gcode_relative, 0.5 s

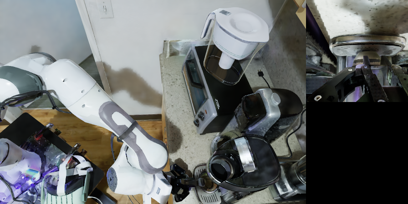R 327 -664 63, 51 -62 -59, 77 63 0, 24. Camera 96 -637 937, 45 29 -84, 55 -84 0

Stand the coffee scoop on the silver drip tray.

G91 G1 X0.0 Y0.6 Z-3.5 A0.0 B0.0 C0.0 S0.3
